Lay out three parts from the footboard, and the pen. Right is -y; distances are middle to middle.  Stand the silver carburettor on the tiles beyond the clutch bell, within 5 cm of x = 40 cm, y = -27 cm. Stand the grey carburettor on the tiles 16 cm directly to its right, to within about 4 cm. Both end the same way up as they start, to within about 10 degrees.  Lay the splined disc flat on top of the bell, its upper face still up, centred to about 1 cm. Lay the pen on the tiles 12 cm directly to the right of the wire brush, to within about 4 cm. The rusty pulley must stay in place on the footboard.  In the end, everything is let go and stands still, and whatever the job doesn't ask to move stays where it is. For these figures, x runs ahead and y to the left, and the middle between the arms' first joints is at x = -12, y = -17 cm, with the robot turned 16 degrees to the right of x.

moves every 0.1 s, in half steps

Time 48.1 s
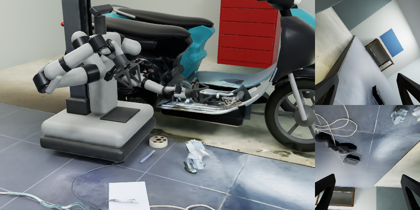C521 R477614613554581477536503593089e381608607 L577660732592481467467418454079e453644778

L513544555473478520489
L515542554473478518493
L513544555473478520489
L513542555475478520493
L515540554474478518489
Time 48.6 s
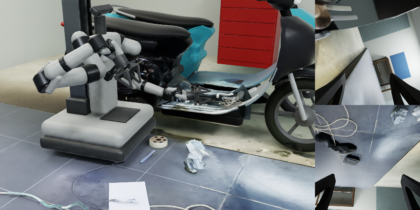C521 R477614613554581477536503593089e381608607 L580672749599495491493404472058e452648773

L515544552473478518493
L517538553473478518489
L516536551473480518493
L517536547473480518489
L517536543473480518493
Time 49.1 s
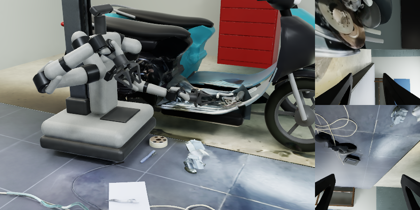C521 R477614613554581477536503593089e381608607 L584682763599512510513401497039e455650767

L523534541473480518493e526514454
L526532544474478518500e532514448
L519518517484488508500
L519516506486490507500
L523520515483488511500
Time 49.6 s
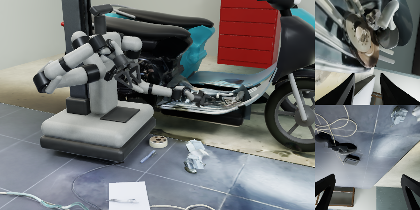C521 R477614613554581477536503593089e381608607 L588688770595525520523404514034e460651760

L525520521483488511500e539500460
L519502512491492505500e526502461
L515508499491494505500
L515514495489496506500
L513516502489494506500
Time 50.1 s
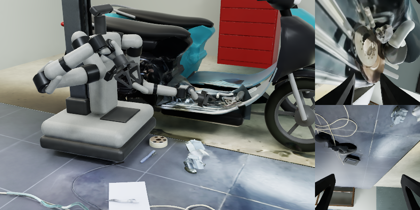C521 R477614613554581477536503593089e381608607 L592692775590535525528408527034e468651754

L513506502493496505500e523496475
L511504502493496505500e520498472
L510508498492496503500
L511508494492498503500
L511506500495496504500
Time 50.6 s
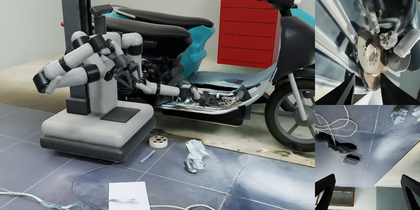C521 R477614613554581477536503593089e381608607 L594694777588539527530410532034e472650750

L508502499
L504500494
L501504496
L499504496
L499504496
L499504496
L501502496
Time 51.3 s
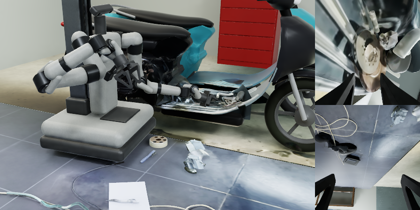C521 R477614613554581477536503593089e381608607 L595694777587540527531411534034e474649750

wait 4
L504504499
L506508500499502503500
L509504501
L513500502498502501500
L515500501e521490486
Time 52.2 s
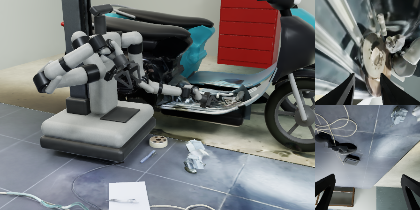C521 R477614613554581477536503593089e381608607 L596697777586543527533412535034e476647749

L515500501500502500500e519490482
L513500500498500501500
L513502495
L513500500499502503500
L513500502
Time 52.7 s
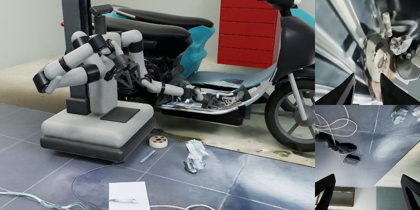C521 R477614613554581477536503593089e381608607 L598699777585546526536414536034e480645747

L515498501
L514498503500502500500
L513498502e520486491
L515496501e523484487
L516496503
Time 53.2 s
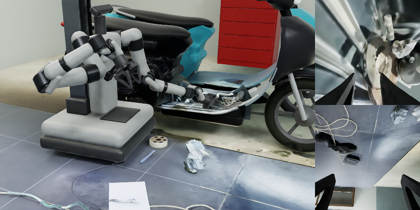C521 R477614613554581477536503593089e381608607 L601700778584548525537415536034e485641747

L516496498
L516494503
L517492505
L519492506
L518492504
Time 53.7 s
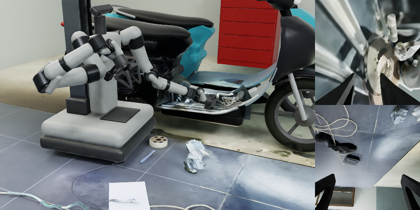C521 R477614613554581477536503593089e381608607 L603702779584548526537415537034e490637747

L518490504
L514488503e519478495
L510488503e511490494
L504492501501500496479
L503498497499502498479
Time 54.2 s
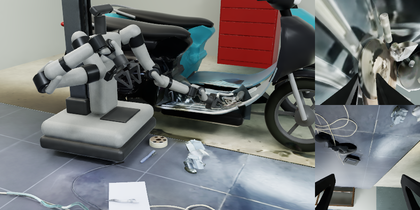C521 R477614613554581477536503593089e381608607 L605701780585547526537414536019e493633747

L503496497499502498490
L502496499
hold
L504496499
L504496499
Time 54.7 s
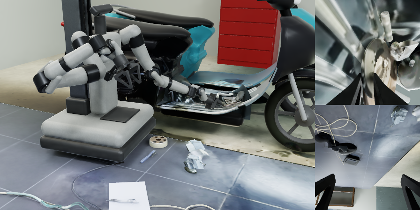C521 R477614613554581477536503593089e381608607 L605701779585547525536414536015e493634746

hold
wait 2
L502484499507496485492
L502468499513492470492
L502458499515492465487
L507450502514492467489
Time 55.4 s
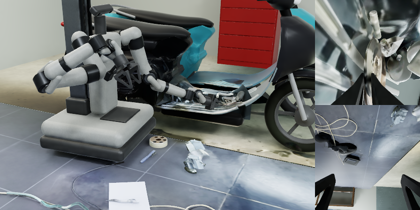C521 R477614613554581477536503593089e381608607 L604698780589533531523408532009e488640744

L504442492510500480492
L497432486505510490494
L472460470502524499500
L445494465502532506500
L426522471505534509500
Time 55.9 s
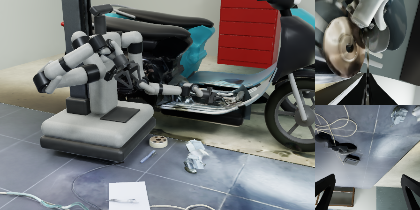C521 R477614613554581477536503593089e381608607 L600683770597521513518405524002e474649745

L429516474505534507499
L445504482505534502499
L458496483506536500499
L460498484507536502499
L457500488507536502499
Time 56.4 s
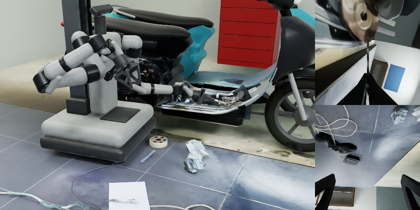C521 R477614613554581477536503593089e381608607 L588684762595523481526404513002e463652754

L456500484506536500499
L454502485504536501499
L456500484504536501499
L459500485506536500499
L458500483506536500499
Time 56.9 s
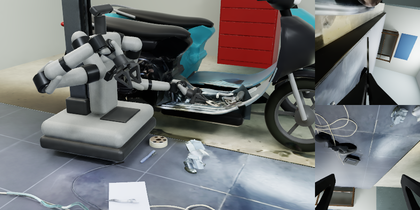C521 R477614613554581477536503593089e381608607 L577683756583524450528404500002e460649765

L459500481506536500499
L458502477504536501499e511482526
L457506475504538501499e516482522
L462504477504536501499
L465496481506536498499
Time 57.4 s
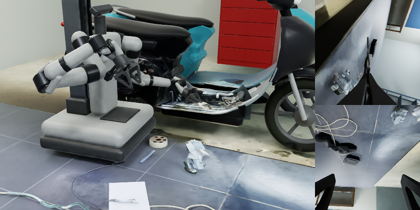C521 R477614613554581477536503593089e381608607 L565684749562526426526404487002e463644772

L463502475506538498499
L462506477504538501499
L461506480506536500499
L463504479506536498499
L459508474504538499499
